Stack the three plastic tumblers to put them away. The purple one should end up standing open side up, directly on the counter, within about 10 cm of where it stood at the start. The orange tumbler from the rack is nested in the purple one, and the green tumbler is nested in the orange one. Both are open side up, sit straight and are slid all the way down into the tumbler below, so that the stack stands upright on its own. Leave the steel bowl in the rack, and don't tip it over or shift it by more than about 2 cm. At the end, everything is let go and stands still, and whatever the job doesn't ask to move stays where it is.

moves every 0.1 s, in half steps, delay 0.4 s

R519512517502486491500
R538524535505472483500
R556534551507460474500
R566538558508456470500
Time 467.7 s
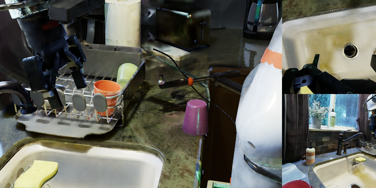C523 R466578413529595493464504407088e557485383

R568538559510454468500
R569536560510452468500
R569532560510452468500
R569532558510450468500
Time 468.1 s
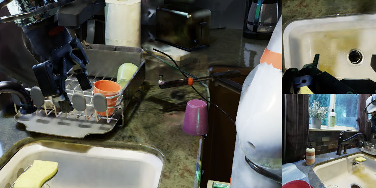C523 R470581417536593499477508403088e556485383

R568530556510450468500
R565532556510450468500
R562534556508450470500
R561536558510450471500
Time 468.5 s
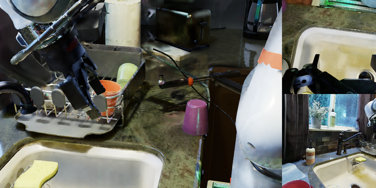C523 R480588426548587513501515401088e554485384

R559536559510450471500
R558536558509450473500
R559536557509450473500
R559534557509448473500
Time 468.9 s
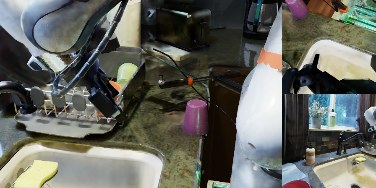C523 R490593435557577529527517405088e553485384

R561534558509448473500
R562534559507450474500
R565534562507452474500
R567534563507454474500
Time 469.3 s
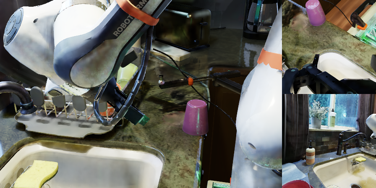C523 R499599444559566547551515415088e553485384

R568536565509460476500
R567538563510464477500
R552532550509474484500
R550538549512480487500
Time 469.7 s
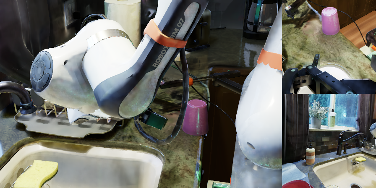C523 R507605452554554565572509431088e553485384

R548542552514482488500
R548546554516484488500
R546548550515488489500
R539544543512492492500
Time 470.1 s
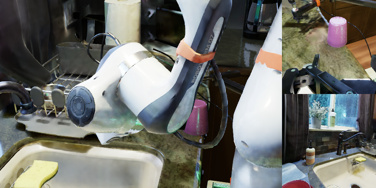C523 R517610461548543576584503446088e551485385

R531536537511494494500
R524526533511496494500
R520516532511498497500
R514510529511498497500
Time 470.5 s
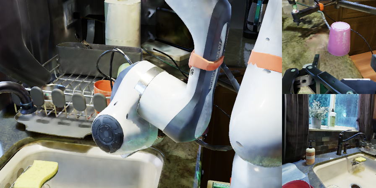C523 R523615468543534583589501454088e544486390

R513506531510498498500
R511506529510498498500
R511506529508498500500
R513506528508500500500
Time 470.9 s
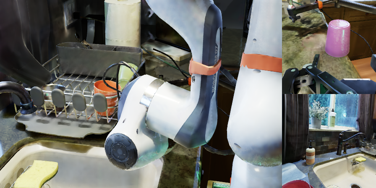C523 R527620470542530586590499456088e535488395

R510502525507500498500
R505500521506500500500
R502498518
R502494515
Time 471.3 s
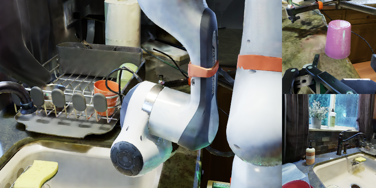C523 R529622472541527587590499457088e531489398

R502494515
R502492515
R502494513
R503496508
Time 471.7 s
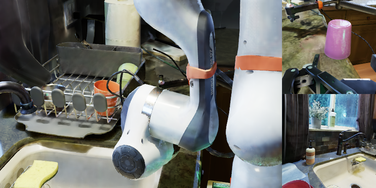C523 R529623473541526587591498458088e528490399

R502500504
hold
hold
hold
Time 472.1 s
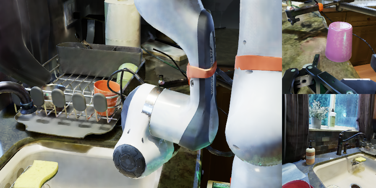C523 R530622475541525588591500458088e528490400

hold
hold
hold
R511502524
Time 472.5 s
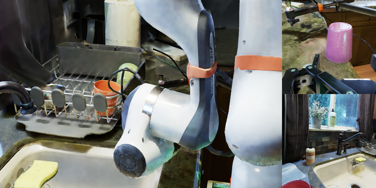C523 R530622475541524588590500457088e528490400

R524504548496500502500
R536510568
R543516574492504503500
R529518551492504503500
R522522544492502503500
R515524538493500502500
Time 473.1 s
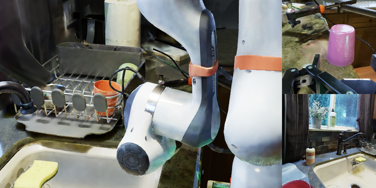C523 R531622479540524589591500459088e529490401

R513524536493500502500
R511522526493500502500
R510522522493500502500
R508520518
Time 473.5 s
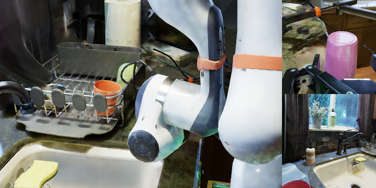C523 R537622489541525588590501457088e530491406

R506520517
R506520517
R505518515
R505518515
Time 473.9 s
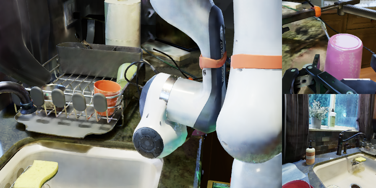C523 R539624494541525588591500458088e529492409

R505518515
R502516510
R502516504
R499514499
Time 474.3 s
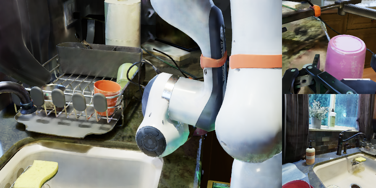C523 R540625497541525588591499458088e529493411

R497512497
R497512497
R497510497
R497508497
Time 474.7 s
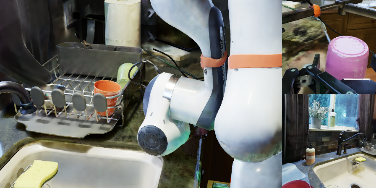C523 R541626498541525588591499458088e528494412

R499504499
hold
hold
hold
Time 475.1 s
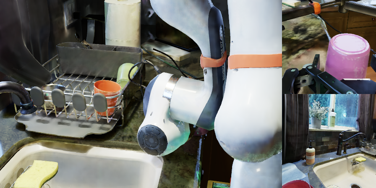C523 R541627498541527587591499458088e528494412

hold
R500498500500500500460
R500498500500500500460
R500498500500500500460
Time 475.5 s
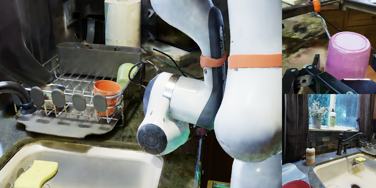C523 R541627498541528587591500458088e528494412

R500498500500500500460
R500498500500500500460
R500498500500500500460
R500498500500500500460
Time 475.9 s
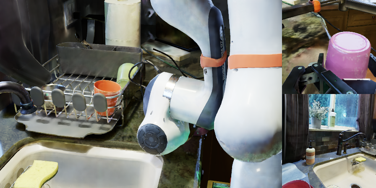C523 R541627498541528587591500458071e528494412

hold
hold
hold
hold
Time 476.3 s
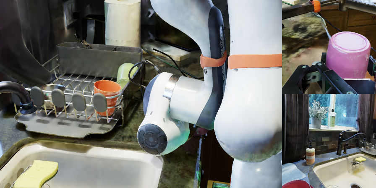C523 R541627498541528587591500458067e528494412

R492494482
R484490467
R469480453506504497490
R458470443508510494490
R439454445516518488490
R427442453522522482490
R415434463527528476490
R408432470530534473490
R405438473531538472490
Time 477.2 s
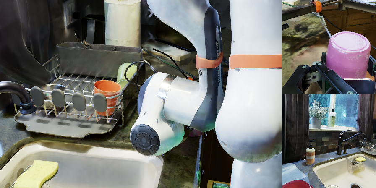C523 R537626494543527586589501455067e527493410

R404446475530540470490
R432472479550532510490
R461496481570522548490
R488510481589512578490
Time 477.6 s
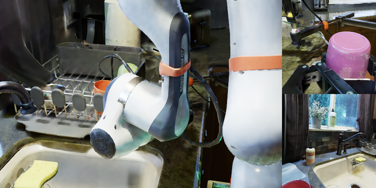C523 R525614490556513582582502443067e521494406

R503510479598508592490
R506504476602506598490
R503500476605504601490
R499500475606502604490
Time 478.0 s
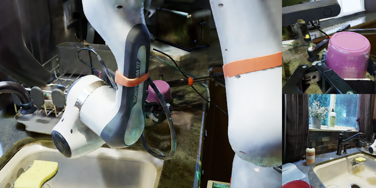C523 R514608490566501575572527437067e511500407

R499500475606502604490
R500502473606502604490
R500504473604502605490
R500504473604502605490
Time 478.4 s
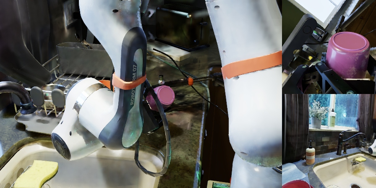C523 R515609490567500574539585465067e509501407

R502506474604502605490
R502506474604502605490
R502508474604500605490
R502510474603500607490
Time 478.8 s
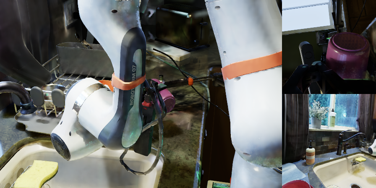C523 R515608490567499574483597516067e509501407

R502512474601500606490
R502538474571502573490
R503558473542502540490
R502562474520504513490
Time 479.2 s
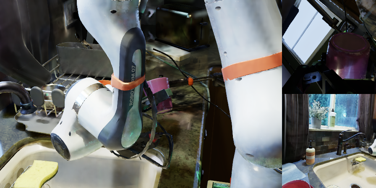C523 R515608490567498574437552558067e508501406

R497558476513502501490e391572417
R492550479511502494490
R492542485510502492490
R497534489510502492490
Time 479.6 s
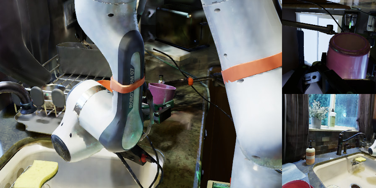C523 R515612490568501574426503568067e505503404

R500522492508504494490e442556450
R501516490508504494490
R499514489508504494490
R501516487507504495490
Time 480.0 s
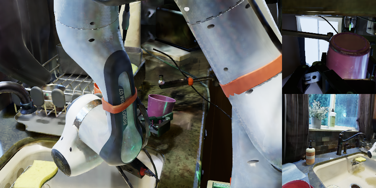C523 R515620488567501574426501567067e495509395

R502514486507504495490e463542461
R502512486505504494490e462544455
R499512486507502493490
R499508486507502493490
